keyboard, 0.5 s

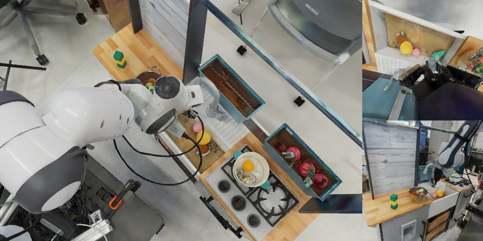R 9 1006 344, 15 98 12, -84 6 54, 25. Camera 1064, 0 96 29, 100 0 0

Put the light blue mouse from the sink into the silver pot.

> a66 r29 w88 k9 q8 l2 x25
